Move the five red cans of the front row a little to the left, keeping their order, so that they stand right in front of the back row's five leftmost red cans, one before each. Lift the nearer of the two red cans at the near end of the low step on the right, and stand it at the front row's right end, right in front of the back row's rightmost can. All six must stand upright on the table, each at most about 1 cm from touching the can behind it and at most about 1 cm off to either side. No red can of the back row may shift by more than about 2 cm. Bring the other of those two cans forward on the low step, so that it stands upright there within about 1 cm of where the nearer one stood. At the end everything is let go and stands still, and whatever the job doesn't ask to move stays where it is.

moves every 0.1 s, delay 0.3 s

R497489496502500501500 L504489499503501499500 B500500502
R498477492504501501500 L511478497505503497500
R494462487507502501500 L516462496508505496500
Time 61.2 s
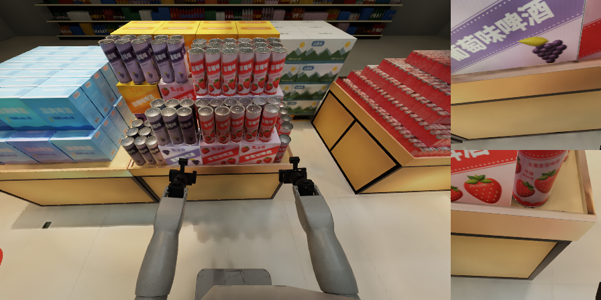C551 R587687365508561579599487500089e577658213 L443688364491560579599516499089e450658212 E500551

R490455483509502502500 L520455493509507495500
R488447480510502502500 L522447492512508494500
R487443478510503502500 L523442492513508494500
R487437477511503503500 L525439491513508494500
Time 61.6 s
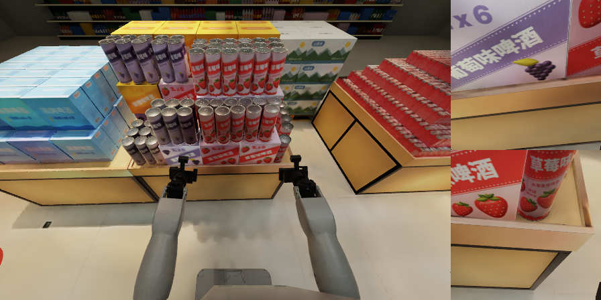C551 R584676363507555583599488499089e575658210 L447678364497554584599513496089e450658210 E500551

R485436476512502503500 L525437492514509493500
R486437476512502503500 L525437492514509493500
R486440477511502503500 L522439492513508494500
R488445479510503503500e495498487 L521444492512507495500
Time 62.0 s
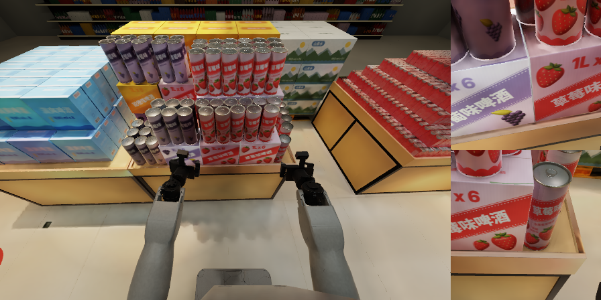C551 R578652355508541591600492495089e569658201 L456654362511537592599506486089e448658206 E500551

R489449481509502502500e500498490 L520448493511507495500
R492460485507501501500 L517459494509506495500
R497468488506502501500 L514467495507505496500
R501483493503502500500 L508482497503503498500
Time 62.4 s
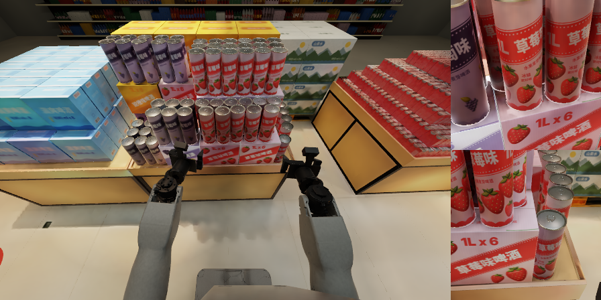C551 R570629347509528596600498491089e564657195 L465631359523518596597502477089e448658205 E500551

R502496497e506500498 L505493499
R504501499e509500499 L503498499
R504501499 L503499498
R504501500 L503499498
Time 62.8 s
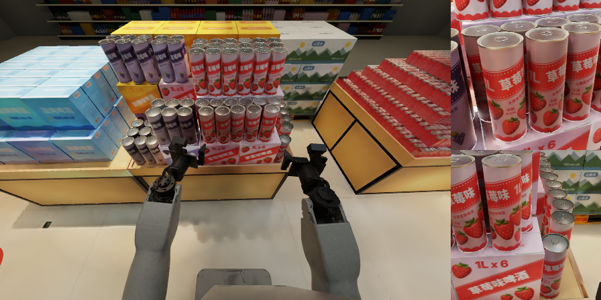C551 R568617343509521597600500491089e563657194 L468620358528509596596501472089e448658206 E500551

R504501500 L503499498
R502500499 L502500499
R501500499
hold
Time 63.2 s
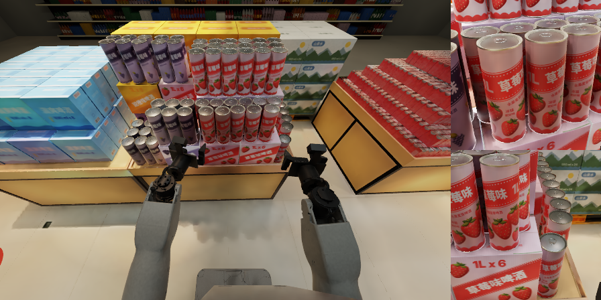C551 R568617343510521597600500490089e564657194 L468620358528509596596501472089e448658206 E500551

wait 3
B505500500
B510499500
B514499500
B517499500
B518499500
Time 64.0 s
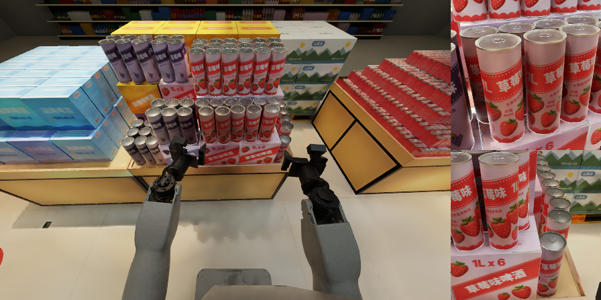C551 R568618343510521597599500490089e564657194 L469620358528509595596501471089e448658206 E500551

B519499500
B519499500
B519499500
B519498500
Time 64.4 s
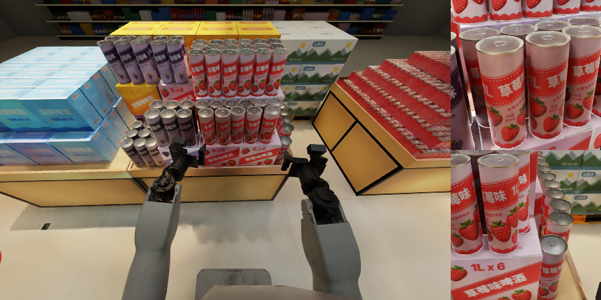C550 R570613342509521597600499491089e567652193 L470615357528509596596501472089e450653205 E500551

B519498500
B519498500
B519498500
B519498500
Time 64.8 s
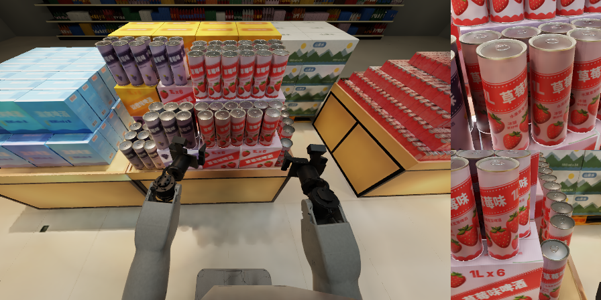C551 R568611339510521597600500490089e565650190 L469613354528509596596501472089e448651202 E500551

B519498500
B518498500
B518498500
B518498500
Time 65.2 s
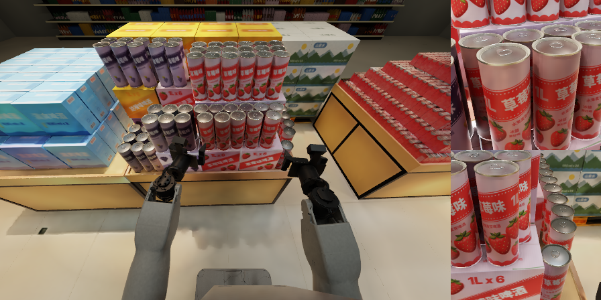C550 R568613339510521597600500490089e564652190 L468615354528509595596501472089e448653203 E500551

B519498500
B519498500
B519498500
B519498500
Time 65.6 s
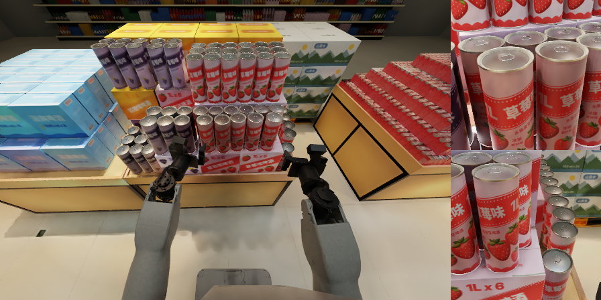C550 R568612342510521597600500490089e565651193 L469614357528509596596501472089e448652205 E500551

B519498500
B519498500
B519498500
B519498500
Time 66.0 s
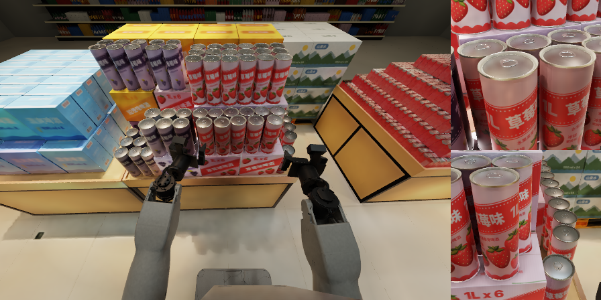C550 R568612342509521597600500491089e565651193 L468614356528509596596501472089e448652204 E500551

B519498500
B518498500
B518498500
B518498500
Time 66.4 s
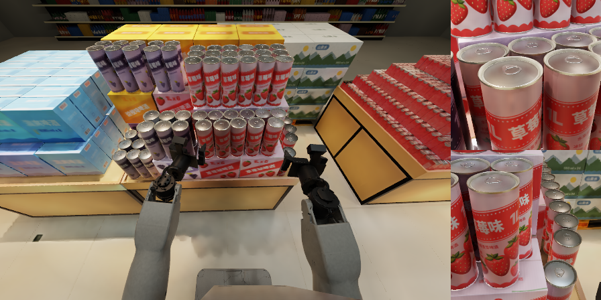C551 R570613339510521597600500490089e567652190 L470615354528509596596501472089e450653202 E500551

B519497500
B519497500
B519497500
B519498500
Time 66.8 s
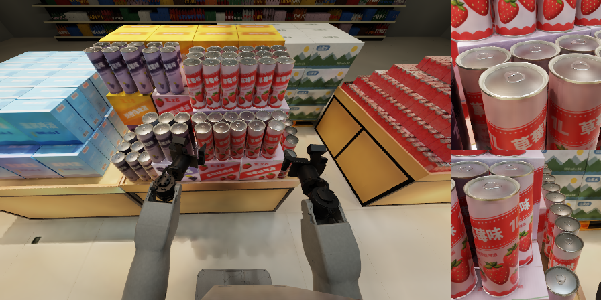C551 R569613337509521597600500491089e566652188 L469615351528509596596501472089e450653199 E500551

B519498500
B519498500
B519498500
B519498500
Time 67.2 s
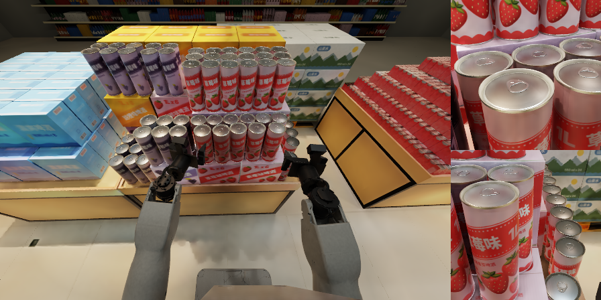C551 R570612337511521597599500489089e565651188 L471614353529509595596501471089e449652201 E500551

B514498500
B509498500
hold
hold
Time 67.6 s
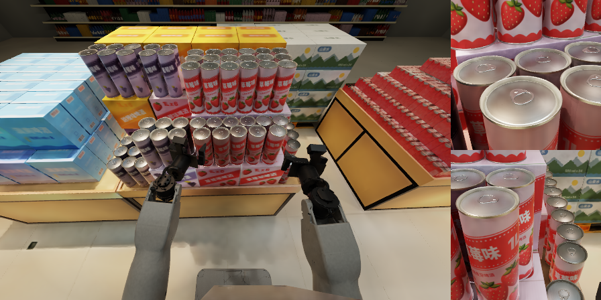C551 R569608340510521597599500489089e565647191 L470610356529509595596501471089e448648204 E500551

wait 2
L500505507502500500500
L501510514504501499500
L501516522504501499500
L503517525505501499500
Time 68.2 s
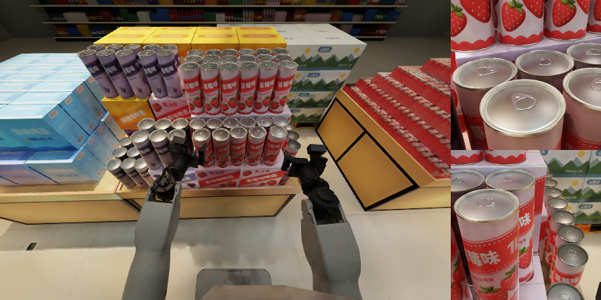C550 R569614342509521597600500491089e566653193 L469616357528509596596501472089e449654205 E500551

L505512523505501499500
L507509519503501499500
L504504512502500499492
L503499508502500499492
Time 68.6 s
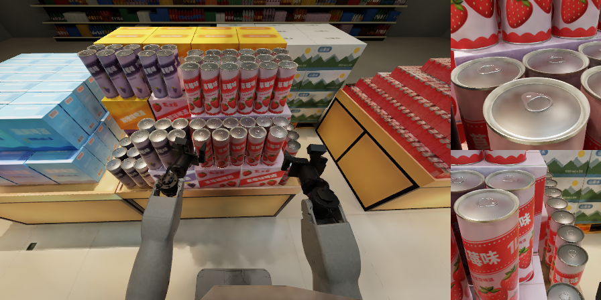C550 R569614342509521597600500491089e566653193 L468621364528503596596501471089e449654208 E500551

L502499504501500500473
L500497502501499500478
L498484502501499500489
L499472501502499500491
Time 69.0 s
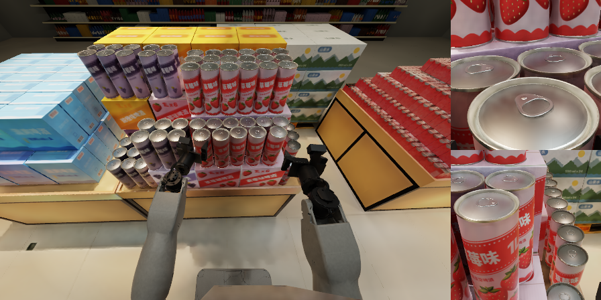C550 R569614342509521597600500491089e566653193 L470625369530501595595500470081e451654212 E500551

L498465498503492500491
L497459495506484499492
L497464495507477498495
L496486496503474499500
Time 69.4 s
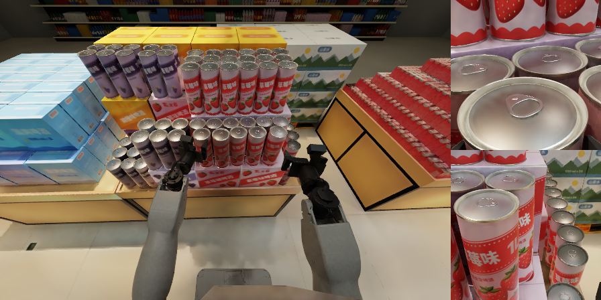C550 R569614342509521597600500491089e566653193 L471624369529504596596500471066e453654213 E500551

L499502499500474498500
L500500500500500500500
L500500500500500500500
L490499499500496503500
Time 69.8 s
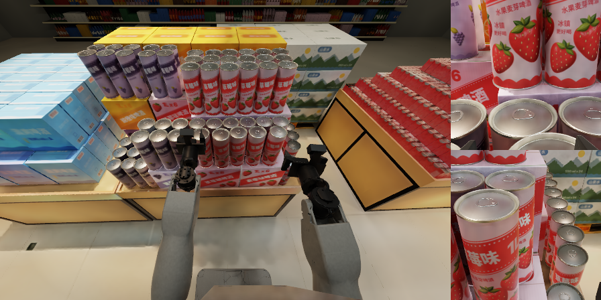C550 R569614342509521597600500491089e566653193 L467610368499495600600502501058e466655213 E500551

L493499499500496501500
L504499500
L503499500
hold
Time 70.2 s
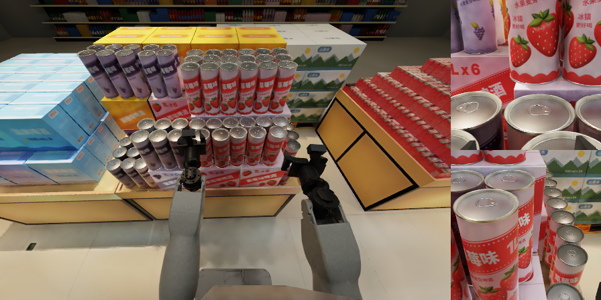C550 R569614342509521597600499491089e566653193 L465612368488496599599503512058e471654213 E500551

hold
L501500493499507499532
L501500486497515498532
L497500479494520500519e448501486
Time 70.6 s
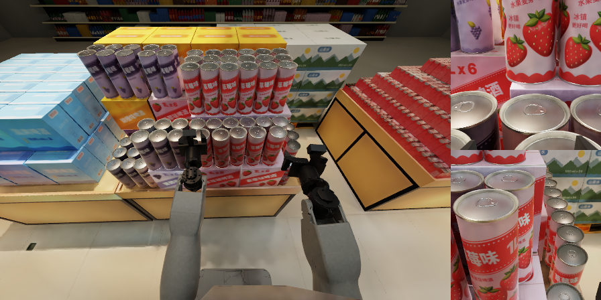C550 R569614342509521597600499491089e566653193 L466612368489496599599502512058e471654212 E500551

L489502478493521502500e438499488
L494500479494522503500e440497491
L494499480495519504500
L496501489497510503500
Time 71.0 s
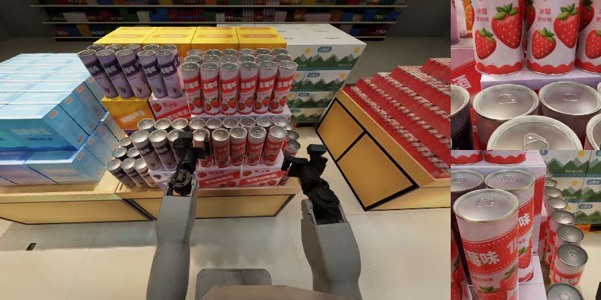C550 R569614342509521597600499491089e566653193 L469612362511502599599498489088e462655209 E500551

L497501497
hold
hold
hold
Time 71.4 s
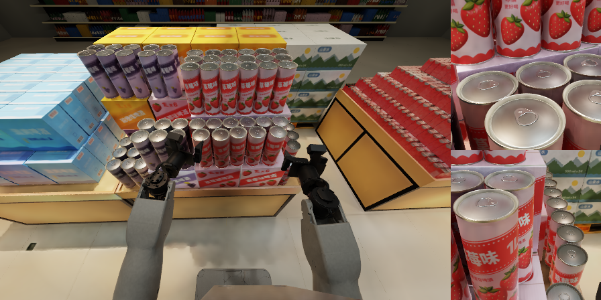C550 R569614342509521597600499491089e566653193 L467611357532508594595500468088e444653207 E500551

hold
L503509507502501500500
L506517514503501499500
L508526522504501499500
L508527526505500499500
L507520525504500499500
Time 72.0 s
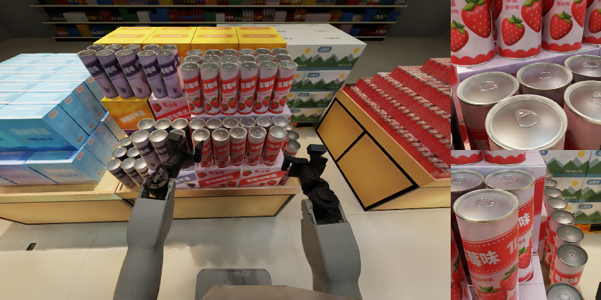C550 R569614342509521597600499491089e566653193 L467613358532507594595500468088e445653207 E500551

L505514521503500499500
L503506514502500500492
L502501509501500500492
L501499505501500500473
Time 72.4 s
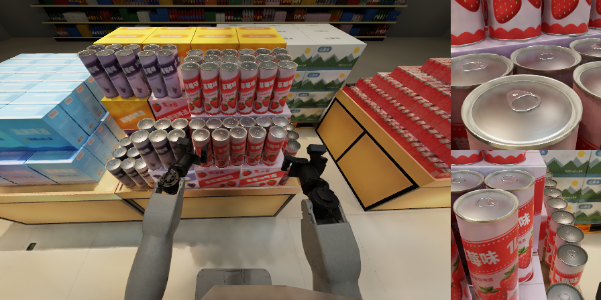C550 R569614342509521597600499491089e566653193 L470624366533503594594500467088e447654210 E500551

L500498503501500500478
L500499501501500500486
L500499501501500500486
L500499501501500500486
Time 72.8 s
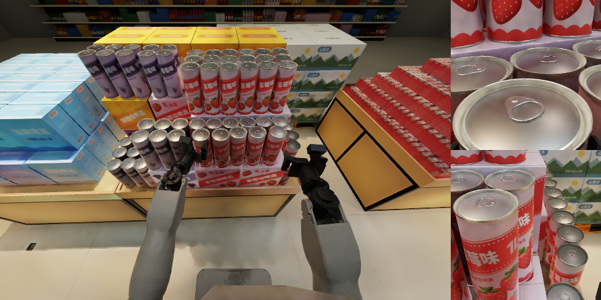C550 R569614342509521597600499491089e566653193 L471625370533501594594499467073e448654213 E500551

hold
hold
hold
L499485501
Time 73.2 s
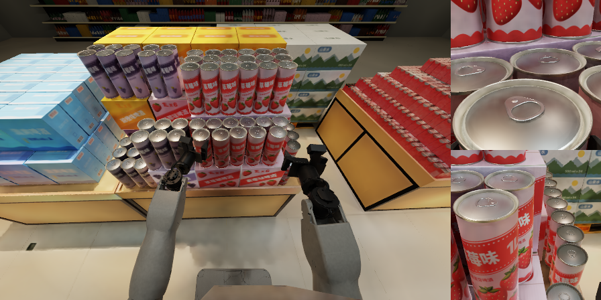C550 R569614342509521597600499491089e566653193 L471625370533500594594500467073e448654213 E500551

L498471501501499500490
L497464497503491500490
L497459492506484499490
L495461492508477499490
L497464494509475498490
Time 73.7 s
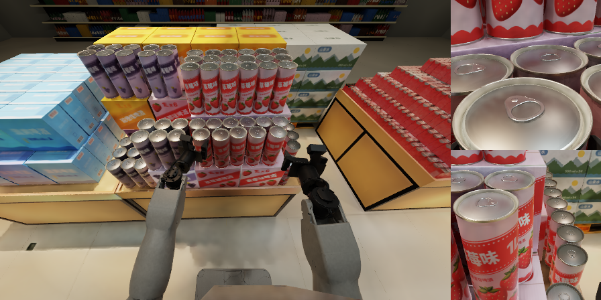C550 R569614342509521597600499491089e566653193 L471625370531505595595499469073e450654214 E500551

L493467498508473499490
L493470500508473499490e536497510
L494472505508477499490e521498517
L496473509509482500490
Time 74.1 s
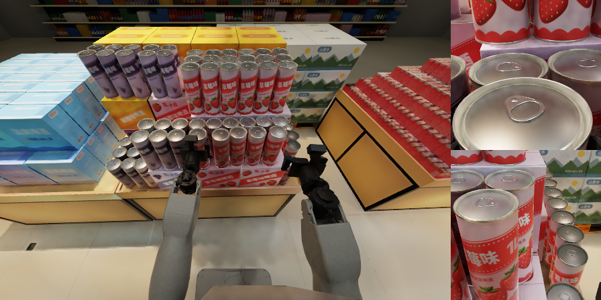C550 R569614342509521597600499491089e566653193 L468623368498506600600502502073e464655211 E500551

L495480507509489501490
L495490502509495501490e485501506
L497499501508499501504e471503501
L492507501506499502500
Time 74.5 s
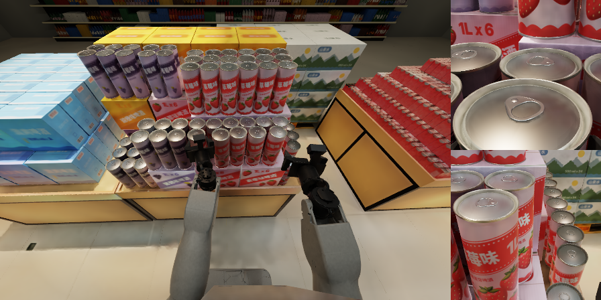C550 R569614342509521597600499491089e566653193 L468624369469506595595502531073e474654214 E500551

L495505501503500501514
L496503500500500500511e486501502
L497501498499500500511e483501501
L495499497500499501505
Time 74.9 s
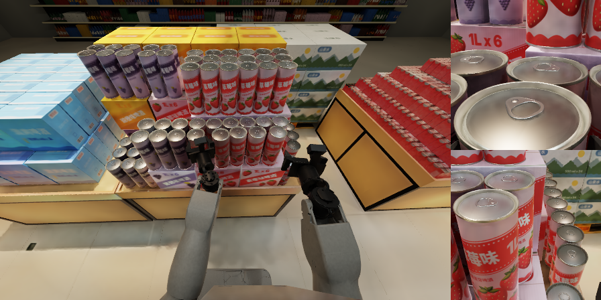C550 R569614342509521597600499491089e566653193 L468625369467498594594500533073e470654214 E500551

L499493490500502501500
L502487483499505500500
L507477477498510499500e477500483
L511478475497513500500e472500482
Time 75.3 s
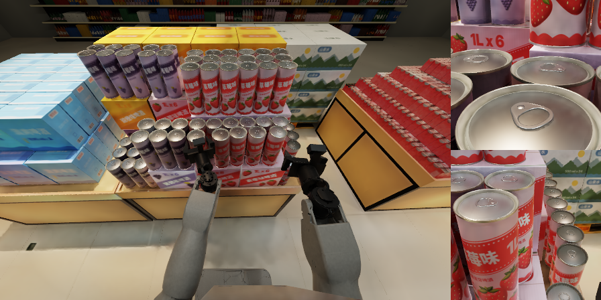C550 R569614342509521597600499491089e566653193 L467625369467497594595500533086e465655214 E500551

L515478477497515501500
L517481480496517500500
L522490485496519500500
L522497489497518501500
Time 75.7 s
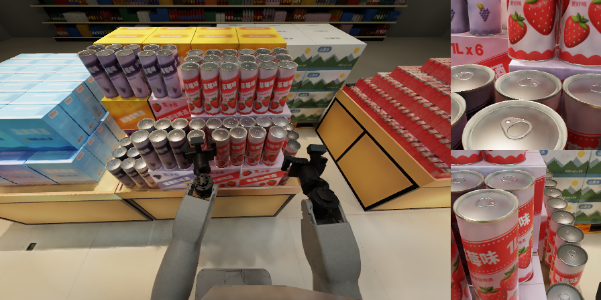C550 R569614342509521597600500491089e566653193 L471616362482500598598500518086e458655210 E500551

L522501494496517502500
L522502496496517502500
L518500498498514501500
L512497501499510501500
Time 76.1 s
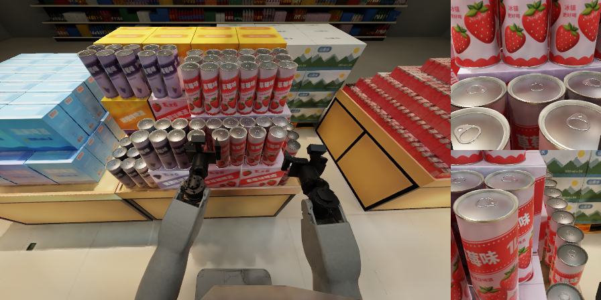C550 R569614342509521597600500491089e566653193 L480611357506503600600499494086e449654208 E500551

L506499500499505501500
hold
hold
hold
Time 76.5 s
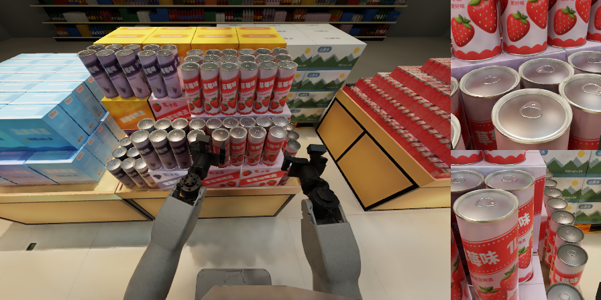C550 R569614342509521597600500491089e566653193 L489612356527508596596500473086e441653210 E500551

hold
L502508507502500499500
L504516515503500499500
L506526523503500499500
Re510500501 L506526526505500499500
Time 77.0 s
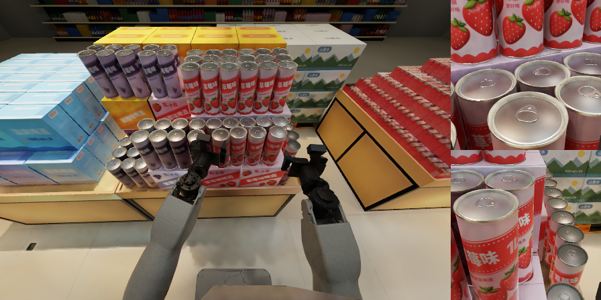C550 R569614342509521597600500491089e566653193 L489612357528507596596500472086e440653212 E500551

Re513500501 L506519525505500499500
L506515521
L504507514502500499494
L502499509502500499494
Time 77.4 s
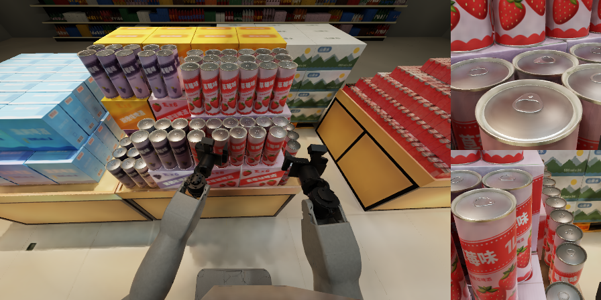C550 R569614342510521597599500490089e567653193 L491623365528503596596500472086e441653214 E500551

L501498504501500500474
L500498502501499500478
Re511500501 L498497502501499500486
Re511500501 L499496502501499500486
